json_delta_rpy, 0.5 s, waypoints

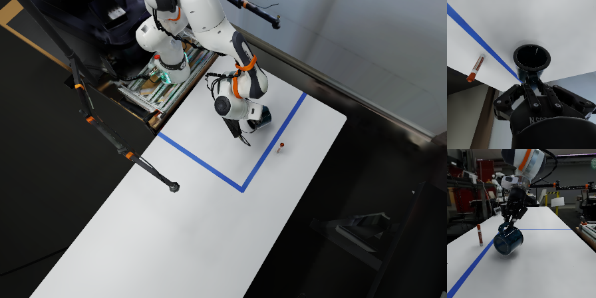R 481 11 138, 24 52 -82, -89 45 3, 26. Camera 646 -521 1310, -16 24 -96, 82 57 0

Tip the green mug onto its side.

{"arm": {"position": {"x": -7.5, "y": 24.0, "z": 7.1}, "rotation": {"roll": 5.5, "pitch": -4.4, "yaw": -2.7}, "grip": 0.00}}
